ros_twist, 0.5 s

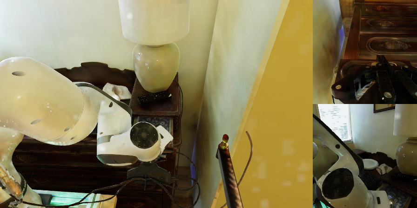R 421 207 41, -1 44 -90, -100 -3 -1, 0. Camera 479 -302 736, -5 78 -63, 100 7 0

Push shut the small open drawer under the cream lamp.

twist: {linear: {x: -0.001, y: 0.116, z: 0.002}, angular: {x: 0.08, y: 0.00, z: 0.00}}
gripper: {position: 0.000}
